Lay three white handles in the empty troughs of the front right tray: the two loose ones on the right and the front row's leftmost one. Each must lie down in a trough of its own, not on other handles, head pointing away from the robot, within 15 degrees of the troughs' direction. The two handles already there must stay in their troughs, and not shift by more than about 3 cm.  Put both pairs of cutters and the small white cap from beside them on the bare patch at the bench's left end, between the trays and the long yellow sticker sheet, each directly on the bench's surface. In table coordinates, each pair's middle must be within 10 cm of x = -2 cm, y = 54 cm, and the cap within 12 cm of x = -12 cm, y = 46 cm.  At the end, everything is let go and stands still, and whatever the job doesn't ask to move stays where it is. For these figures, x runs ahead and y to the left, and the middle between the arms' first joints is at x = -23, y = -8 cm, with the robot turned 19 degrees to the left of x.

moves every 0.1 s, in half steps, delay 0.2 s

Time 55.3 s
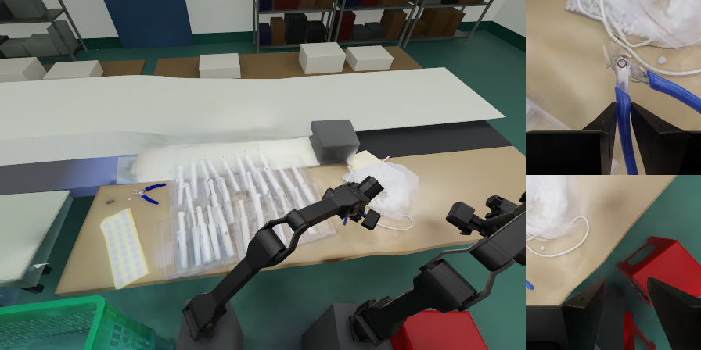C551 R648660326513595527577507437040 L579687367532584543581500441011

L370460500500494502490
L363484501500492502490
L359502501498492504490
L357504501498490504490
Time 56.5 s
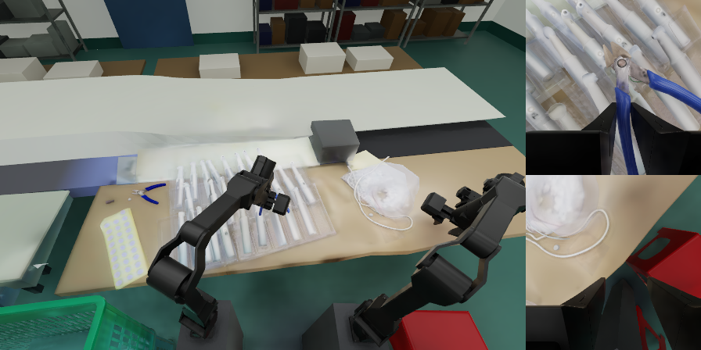C551 R635671343505598520575510435040 L497676368517586548594501466011

R426570596487508507500 L357502503498468500490
R426568596488510505500 L357500503500466502490
R437560585488510503495 L357502503500466502490
R444552576490510501500 L355502503500468500490
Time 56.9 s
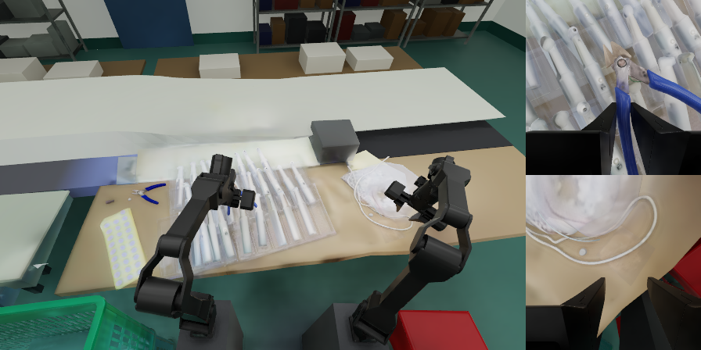C551 R619686362500599510571507430040 L468677369505587550599501488011

R464536551492508499500 L355500503500468500490
R475524532496506500500 L355500503500468500490
R491508513 L359502503500472500490
R498502504 L357502503500474500490
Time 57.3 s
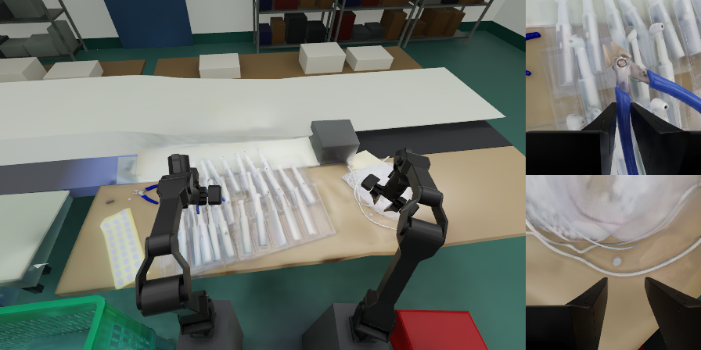C551 R611694373501600504567503426035 L440677370494587549599501511011

L357512503500476500490
L357518503502476502490
L363534505502480502490
L365546505502484502490
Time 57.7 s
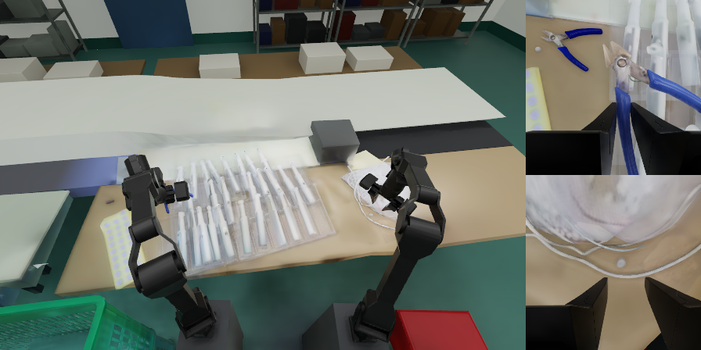C551 R611694373501600504567503426035 L411680370486587547596500529011

L387554503502488500490
L409556503502492502490
L442542503
L464528503502498500490
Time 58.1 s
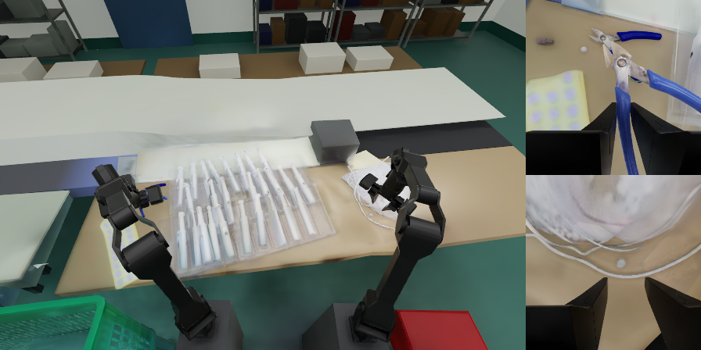C551 R611694373501600504567503426035 L389691370481587546593500538011

L484512503
L494502504
hold
L500496502
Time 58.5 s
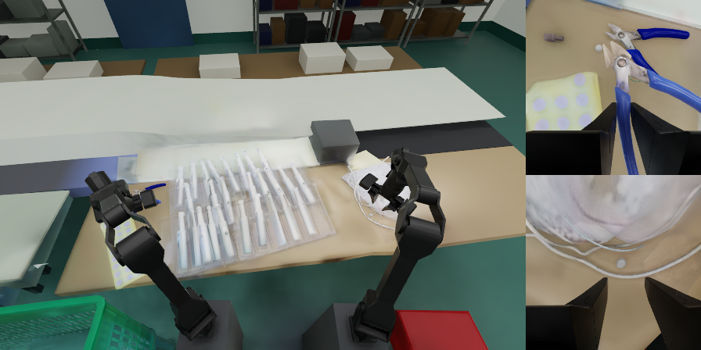C551 R611694373501600504567503426035 L384695371481587546592500538011

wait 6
R498512500 L500512500500502500490
R498528502 L498524500500506500490
R498544504498498500492 L498542500500510500490
R498552504500498500492 L498552500498512500490
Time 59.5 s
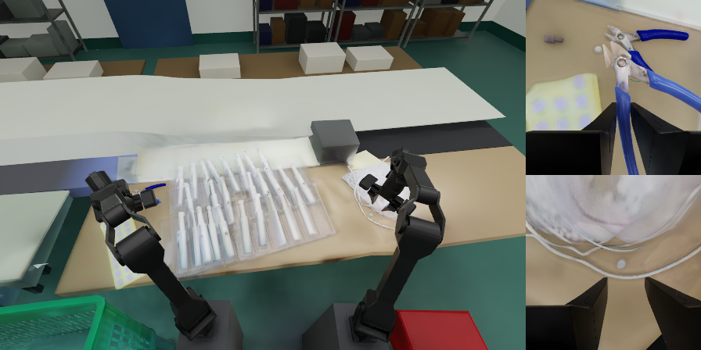C551 R611696373501600504567503426035 L384696371481586547593500538011

R498544502 L500546500498508500490
R500532502 L500532500500506500490
R500524502 L500524500
R500524502 L500524500
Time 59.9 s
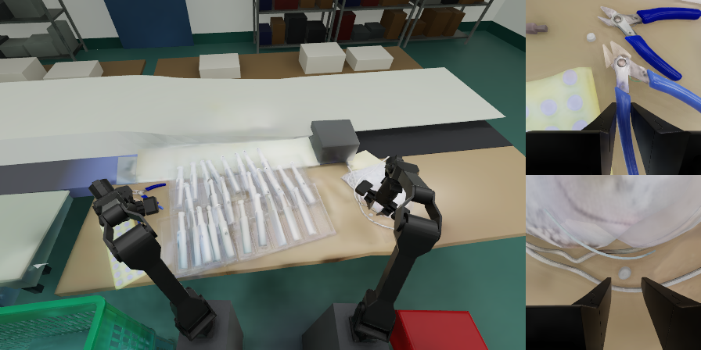C551 R610705374501600504568502426028 L384705371484587548595500531011

R498524500 L500522500
R500522500 L500522498
R500510500 L500512498500500500516
L502504500500500500516
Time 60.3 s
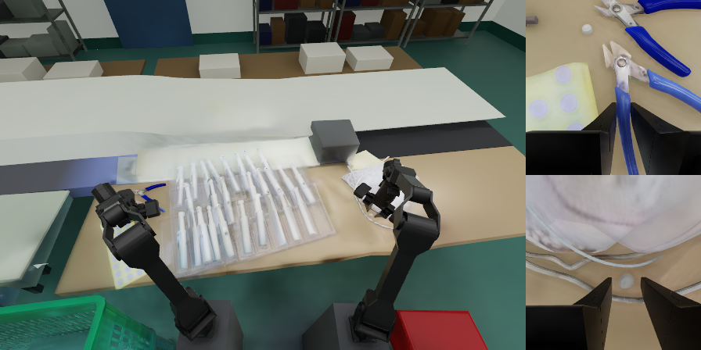C551 R610710374501600504568502426028 L384709371484586548595500530011

L502504500500500500515
L500504498
L500504498
hold
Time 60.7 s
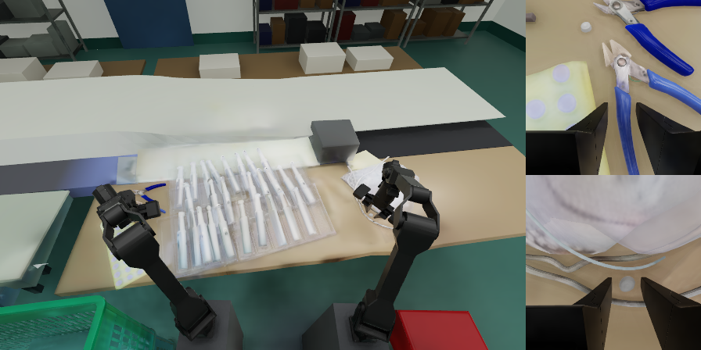C551 R610711374501600504568502426028 L384709371484586549595500530026

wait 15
R500500500500500500472
R502500500500500498472
R500500500500500500488
R500500500500500500490
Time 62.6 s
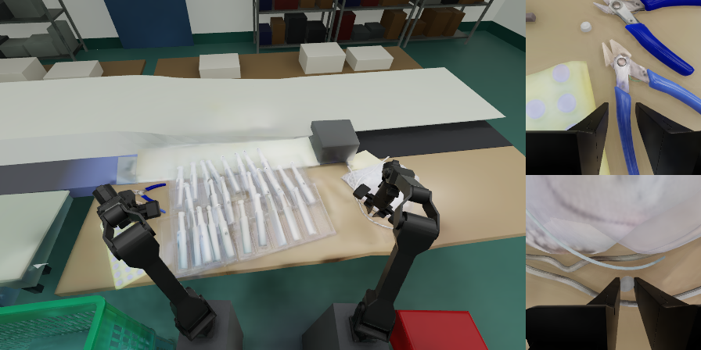C551 R610711374501600504568502426011 L384709371484586548595500530026

R500500500500500500490
R500498502500500500490
hold
hold
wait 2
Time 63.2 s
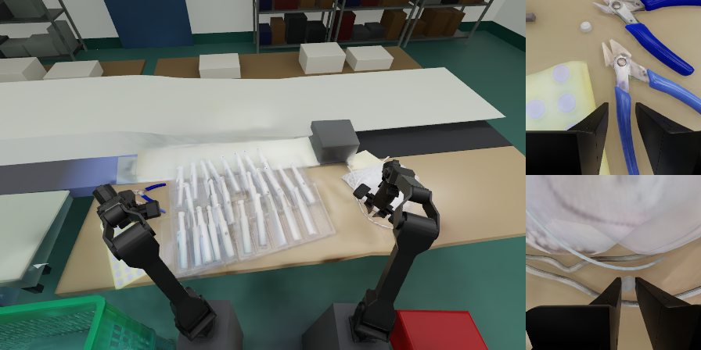C551 R610710374501600504568502426011 L384709371484586548595500530026

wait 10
R500490498
R500478498
R494446494500506500490
R491422489500510500490
R459430461500518500490
R429452432500524500490
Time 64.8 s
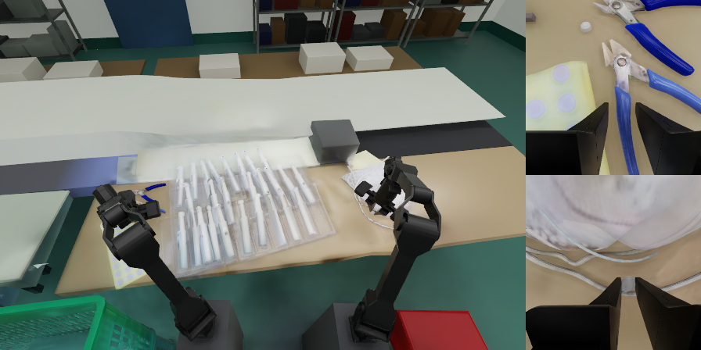C551 R609701374501600504565502424010 L384709371484586548595501530026

R422482428500524502490
R431494436502520500490
R453502454502512500490
R468502469500506500490
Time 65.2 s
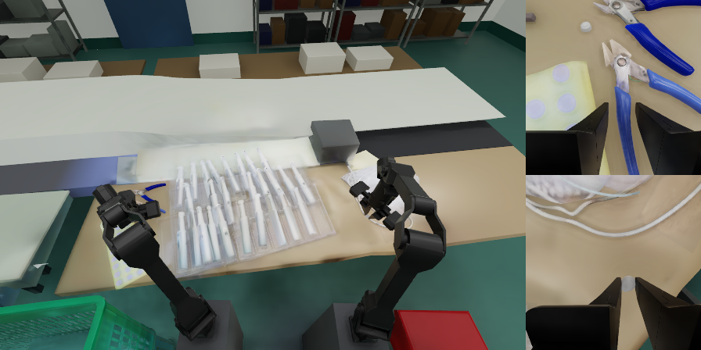C551 R596695360502600503554502416010 L384709371484586548595501530026

R489500487
R496500496
hold
hold
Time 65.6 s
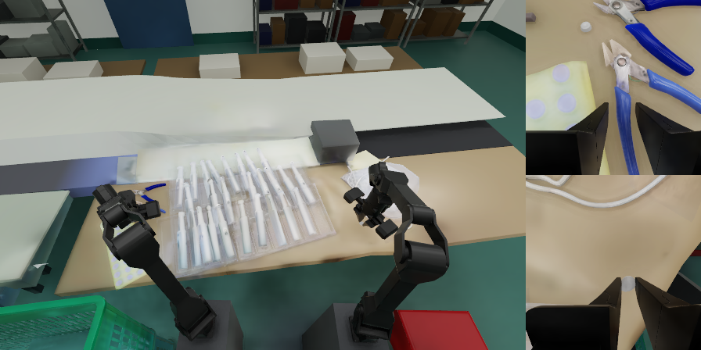C551 R592695356502600503551501414010 L384709371484586548595501530026

hold
R500510500
R500522500
R500540500
R500552500
R500544500
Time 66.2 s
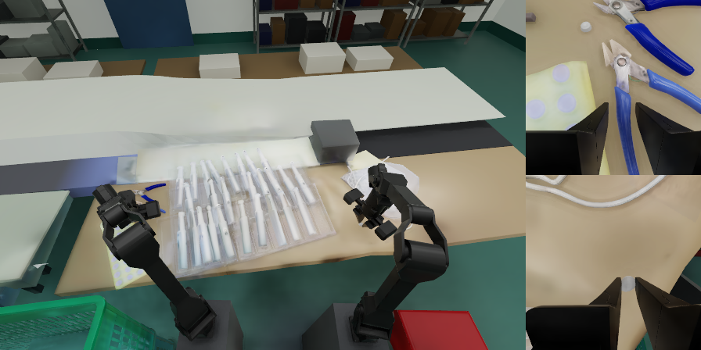C551 R592699356502600503551502414010 L384709371484586548595501530026

R500530500
R500524500
R502524498
R500522500
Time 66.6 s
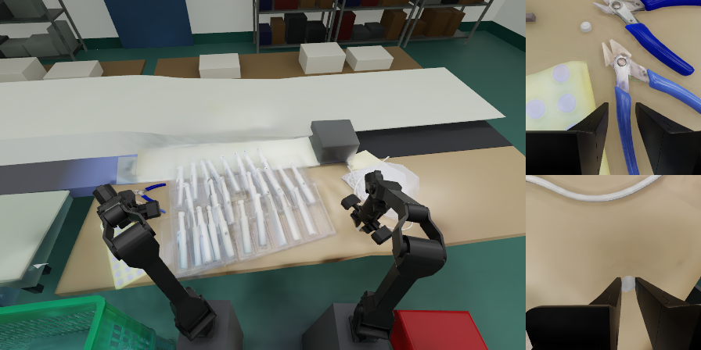C551 R592707356502600503551502414010 L384709371484586548595501530026

R500520500
R500510502500500500517
R500504502500500500517
R500500502502500500515
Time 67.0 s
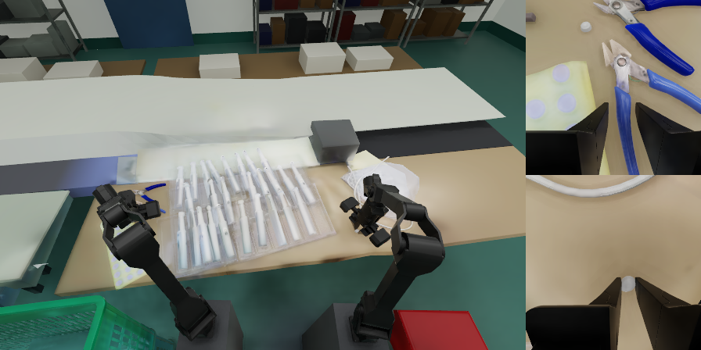C551 R592710356502600503551501414011 L384709371484586548595501530026

hold
hold
hold
hold
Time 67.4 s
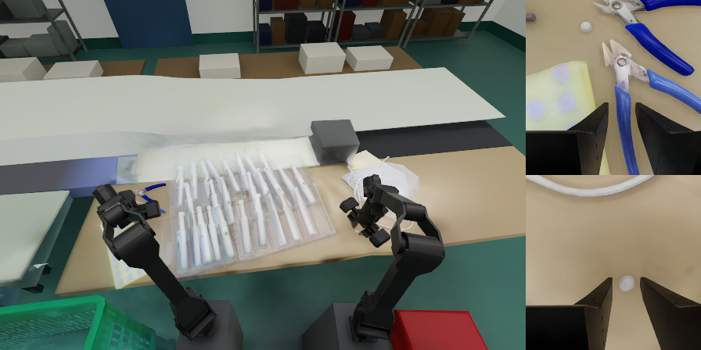C551 R592710356502600504551502414027 L384709371484586548595501530026

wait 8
R498484500500498500500 L502486498
R500472498 L504472494
R504436496502494502500 L513438491
R511412491502490502500 L517408487
R546400474506486500500 L535384483500502500500
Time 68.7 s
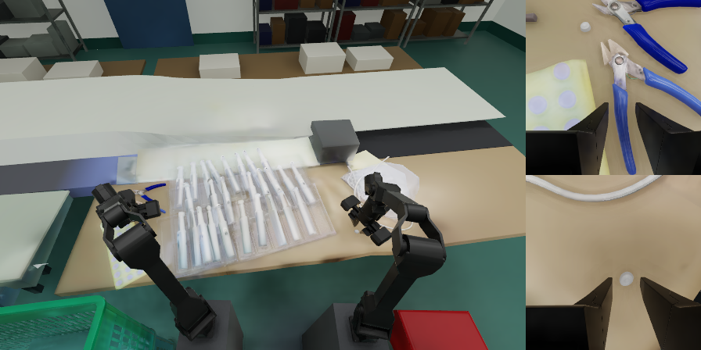C551 R592706356502600504551502414027 L385706370485586548595500530026

R578408452508484499500 L554374478
R603420442512486497505 L588394481498508500500
R607426440514486497505 L614418483498514500500
R611432439513486493506 L633458487498520498500
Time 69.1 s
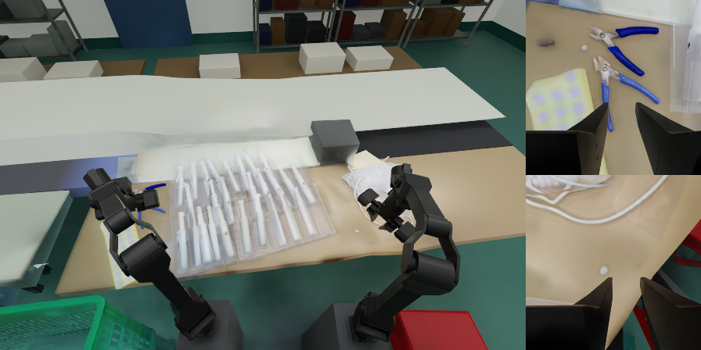C551 R606685349501599510560507420028 L395681366486587548596500528026

R611430437513486489500 L639484489498522498500
R609430438511484485505 L645498491498528500500
R609430438511482485500 L645500493500532500500
R599438446507482485500 L645502493500534500500
